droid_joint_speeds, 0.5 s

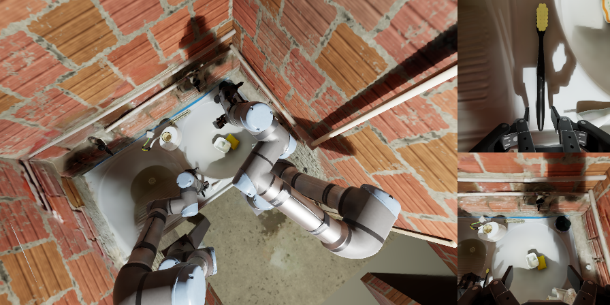R joints -71 -54 -112 -77 81 17, 380 -326 457, 46 0 -89, 0 -100 0, 88. L joints -117 -100 -138 -44 86 -20, 221 -10 19, -22 3 -98, -11 -99 0, 38. Camera 134 -164 1201, 15 -10 -98, -59 -81 -1

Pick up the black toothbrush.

[0.00, 0.00, 0.00, 0.00, 0.00, 0.00, 0.00, 0.00, 0.00, 0.00, 0.00, 0.00, 0.00, 1.00]
